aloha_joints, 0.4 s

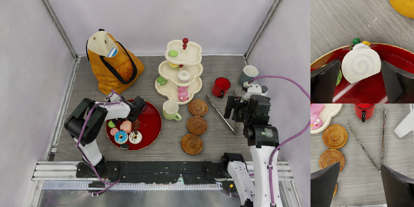R joints -5 37 51 -49 0 0, 213 -320 233, 82 -7 -57, -8 -100 0, 71. L joints -35 102 49 -33 -57 -83, 301 246 32, 52 66 -54, 78 -62 -2, 72. Camera -176 13 961, 50 2 -87, 1 -100 -2
[-0.613, 1.773, 0.853, -0.569, -1.002, -1.452, 0.83, -0.094, 0.647, 0.886, -0.851, 0.000, 0.005, 0.83]

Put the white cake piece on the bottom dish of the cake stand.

[-0.613, 1.773, 0.853, -0.566, -1.002, -1.452, 0.79, -0.094, 0.647, 0.886, -0.851, 0.000, 0.005, 0.84]
